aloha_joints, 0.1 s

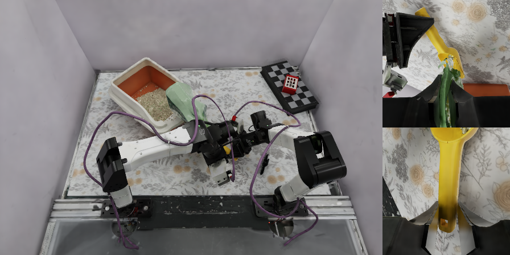R joints 14 89 39 -19 -46 -19, 222 -130 40, 5 75 -66, 70 -50 -51, 25. L joints -68 99 89 -61 1 92, 178 -47 175, 11 -31 -94, -32 89 -33, 8. Camera -188 26 957, 51 2 -86, 0 -100 -2
[-1.189, 1.727, 1.557, -1.069, 0.017, 1.611, 0.09, 0.247, 1.562, 0.680, -0.324, -0.796, -0.326, 0.27]

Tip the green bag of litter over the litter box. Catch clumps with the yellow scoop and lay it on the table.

[-1.205, 1.742, 1.531, -1.033, -0.030, 1.602, 0.00, 0.247, 1.562, 0.680, -0.324, -0.795, -0.326, 0.00]
